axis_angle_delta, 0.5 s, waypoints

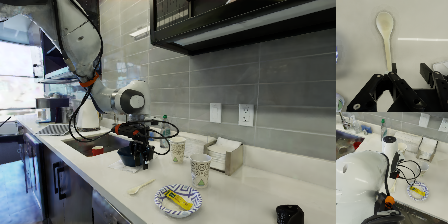R 520 95 69, -1 -2 -100, -1 100 -2, 45. Camera 107 -435 359, 73 67 -10, 68 -74 0

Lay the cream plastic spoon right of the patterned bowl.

position: -3.2 -4.1 -0.8; rotation: 0.14 -0.07 0.99 6.4; gripper: 4.4
